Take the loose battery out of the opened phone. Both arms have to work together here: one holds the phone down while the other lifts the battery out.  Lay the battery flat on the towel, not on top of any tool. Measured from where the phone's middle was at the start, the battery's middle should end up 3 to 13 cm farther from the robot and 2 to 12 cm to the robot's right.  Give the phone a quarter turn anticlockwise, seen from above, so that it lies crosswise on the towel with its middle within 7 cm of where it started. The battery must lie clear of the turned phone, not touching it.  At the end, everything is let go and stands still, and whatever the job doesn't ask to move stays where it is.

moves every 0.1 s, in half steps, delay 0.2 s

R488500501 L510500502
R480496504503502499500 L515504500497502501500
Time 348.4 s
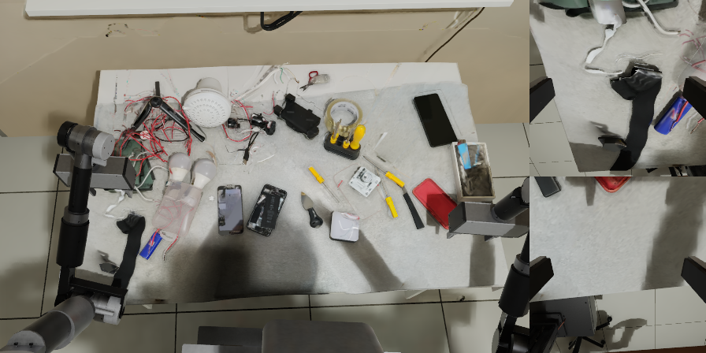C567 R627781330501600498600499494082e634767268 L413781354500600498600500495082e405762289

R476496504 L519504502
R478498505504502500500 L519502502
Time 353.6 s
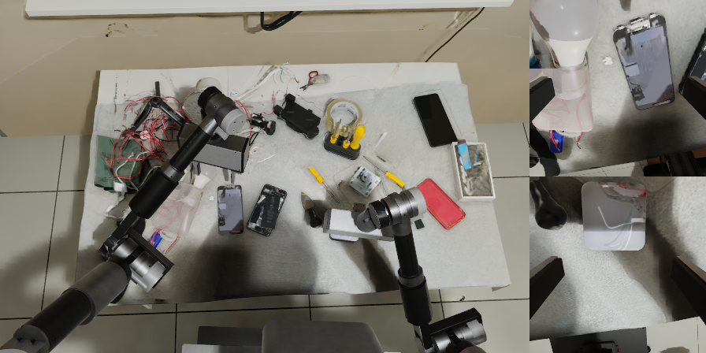C567 R557782333503598518599500488068e595768268 L476781366496599487597500475082e431744312

R481496509 L516504503e495484515
R477498507 L518504504499502502500e494482517
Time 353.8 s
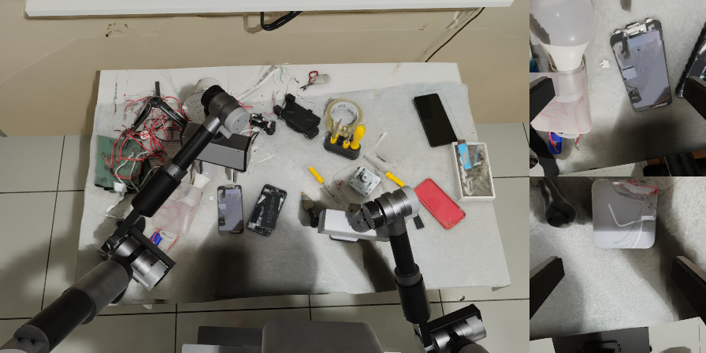C567 R555782333502598518599500488068e594768269 L477781367496599486597500475082e432743313

R477498507503502499500 L514506504
R477498507505502498500e500494515 L518504504497502501500
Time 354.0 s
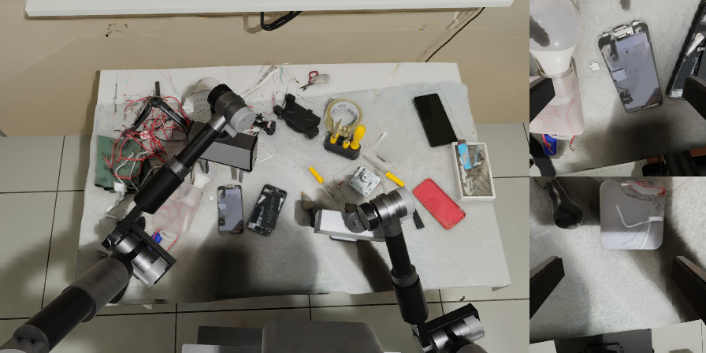C567 R553783333502598519599500487068e593768269 L481781367497599486596499473082e433742315

R477496507e503494517 L518504504
R476496509 L518504504497502501500e499478517
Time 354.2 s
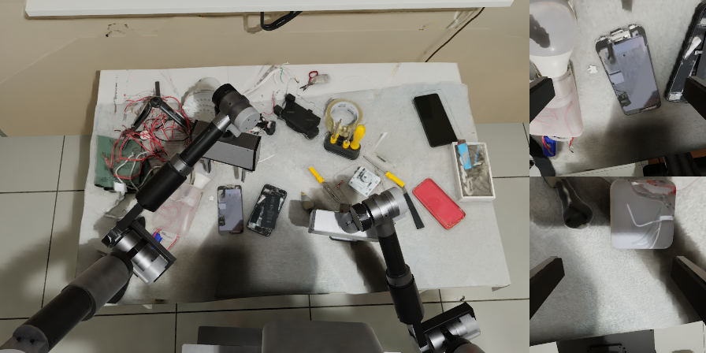C567 R549783333503598520599500487068e592767269 L483781368496599486596500473082e433740316

R485498509 L510506502e492480518
R486498507504502500495 L505506504498502504500
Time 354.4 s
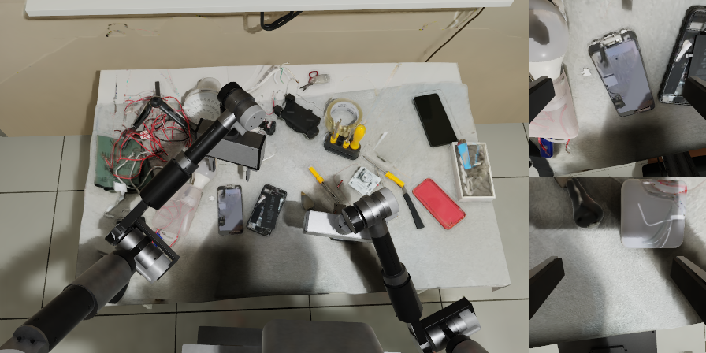C567 R546783333503598521599499487068e591767270 L486781368496599485596499472082e435738317

R481500509504502500495e503496512 L514508502
R476502509e502492519 L519506502
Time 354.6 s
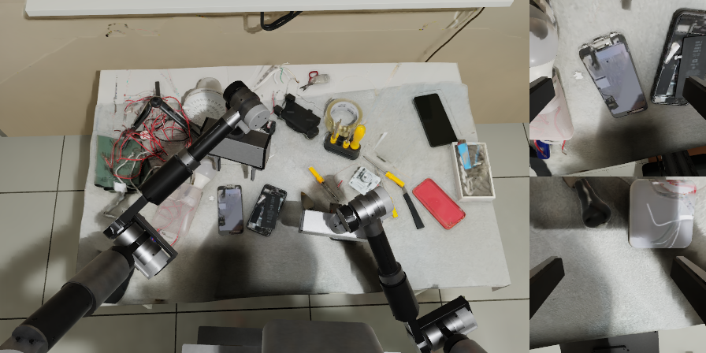C567 R544783334503598521599500487066e590766271 L488781369496599485596500471082e435736318

R480500511504502500500 L517508501497502501500e502478516
R478500510 L517508501e498474519
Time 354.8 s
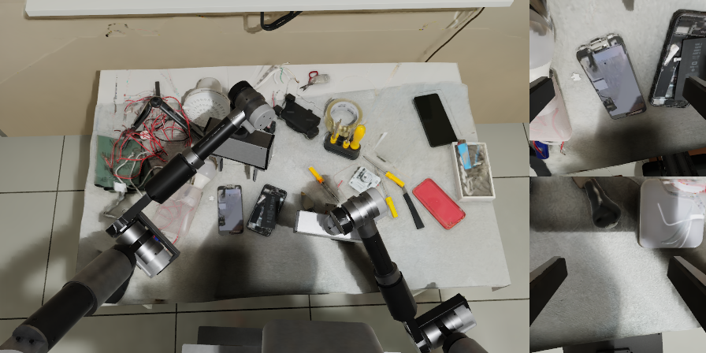C567 R542783333503598522599500486064e590766271 L489782369495599484596500471082e436735319

R478500510 L513506506498502504500
R478500510503502499500e500490520 L516508503
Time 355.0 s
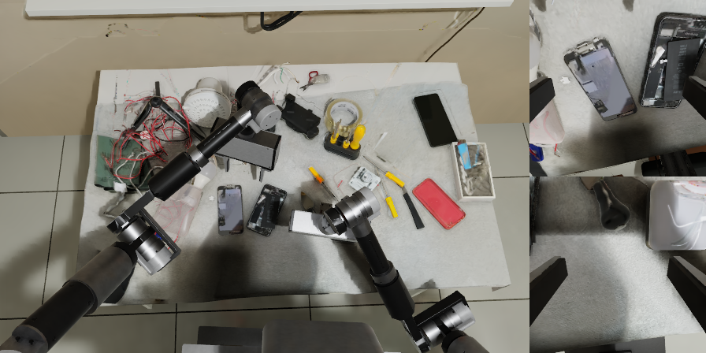C567 R539784334503597523599500486064e589765272 L494782369496599484595499469082e437733321

R485498509e509492524 L511506500
R488500512505502498500 L511508500497502501500e500482511
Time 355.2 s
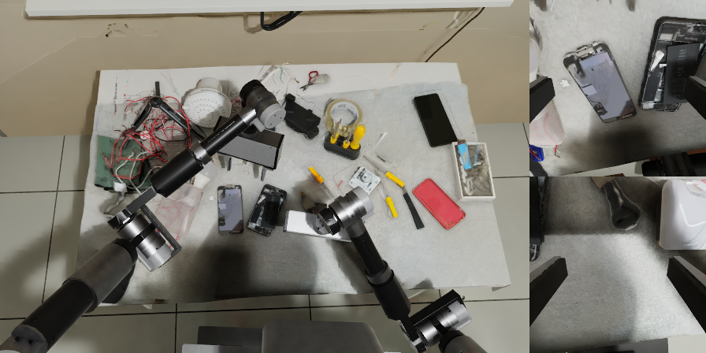C567 R536784334503597523599500486064e587765272 L494783369494598483595500469082e438731322

R483504514 L515514500e501478513
R481506513 L513514501499502502500
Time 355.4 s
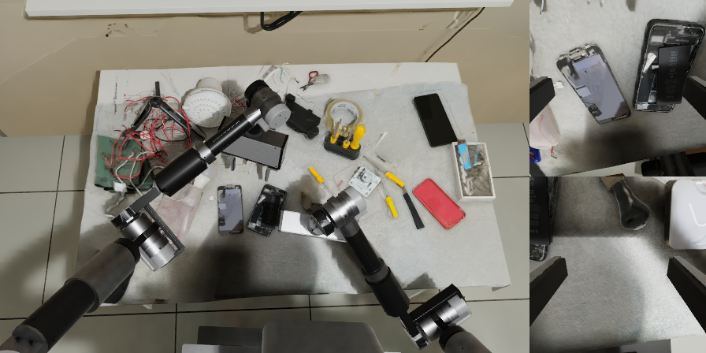C567 R533784335503597524599500486064e588764275 L497783369494598483595500468082e440729322

R481506513e500490520 L514512498
R478506514504502500500e505490522 L514512498497502501500
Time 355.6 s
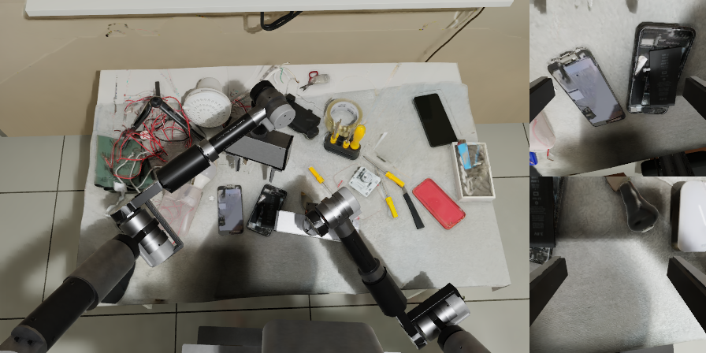C567 R531785336504597525599500486064e587764275 L500784369494598483595500467082e441727323

R482504516505502498500 L516514498e511480509
R481506513 L516514498497502501500e511478509
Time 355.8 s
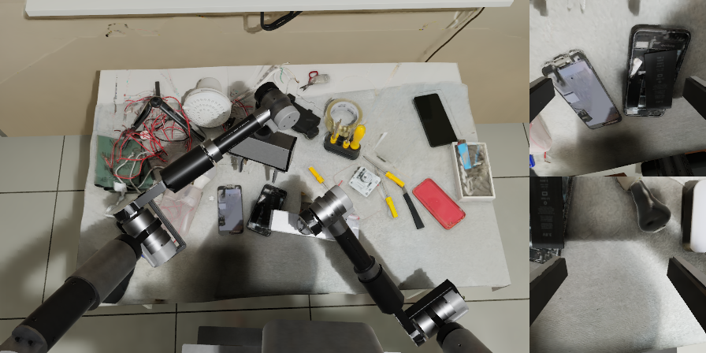C567 R528786336504597526599500485064e586763276 L502785369494598482594500467082e442726324

R486502511502502501500 L506510501
R489504515504502502494e507492519 L506512496
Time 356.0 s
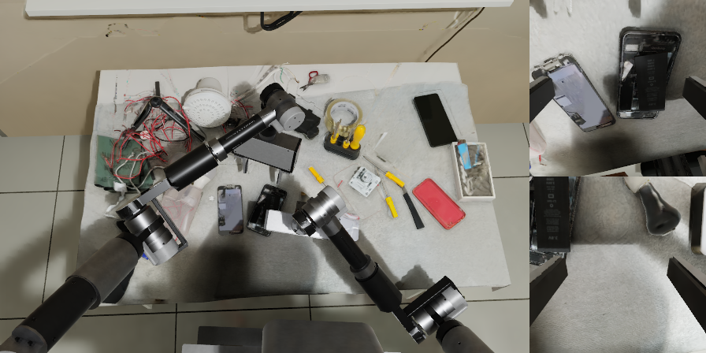C567 R526787337504596527599500485064e586762277 L505786369494598482594499466082e444724324

R487510518504502500494e509490524 L509518495497502501500
R489512519 L511520494
